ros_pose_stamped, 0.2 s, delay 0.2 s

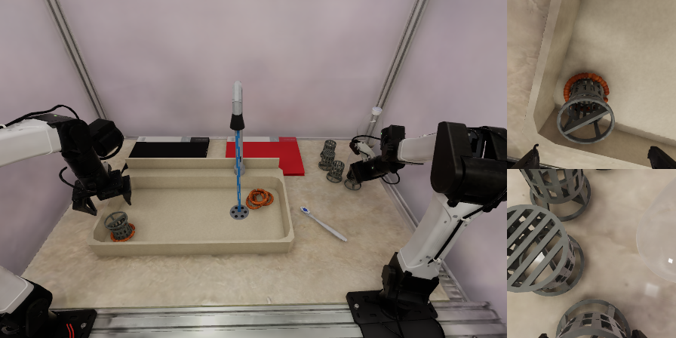R 409 -456 60, 56 15 -81, 29 -96 2, 45. L 246 297 127, 3 -2 -100, 34 -94 3, 77. Camera -199 -35 638, 75 -7 -66, -7 -100 2
right_pose: {position: {x: 0.4087, y: -0.4562, z: 0.0595}, orientation: {x: -0.942, y: -0.140, z: -0.304, w: 0.035}}
right_gripper: {position: 0.0453}
left_pose: {position: {x: 0.2462, y: 0.2973, z: 0.1273}, orientation: {x: 0.985, y: 0.174, z: 0.012, w: 0.014}}
left_gripper: {position: 0.0772}

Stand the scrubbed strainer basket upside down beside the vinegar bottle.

right_pose: {position: {x: 0.4026, y: -0.4557, z: 0.0509}, orientation: {x: -0.948, y: -0.130, z: -0.289, w: 0.041}}
right_gripper: {position: 0.0000}
left_pose: {position: {x: 0.2415, y: 0.3025, z: 0.1291}, orientation: {x: 0.985, y: 0.175, z: 0.005, w: 0.003}}
left_gripper: {position: 0.0777}
